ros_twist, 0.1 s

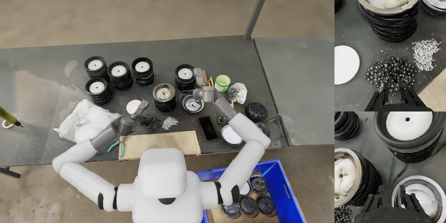R 619 -144 144, 59 33 -74, 19 -95 -27, 29. L 464 108 97, 54 -35 -77, -54 -84 0, 19. Camera -116 -9 1202, 49 -1 -87, -4 -100 -2

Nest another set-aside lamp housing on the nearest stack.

right_twist: {linear: {x: -0.075, y: -0.240, z: -0.119}, angular: {x: 0.01, y: 0.01, z: 0.11}}
right_gripper: {position: 0.030}
left_twist: {linear: {x: 0.000, y: 0.000, z: 0.000}, angular: {x: 0.00, y: 0.00, z: 0.00}}
left_gripper: {position: 0.020}
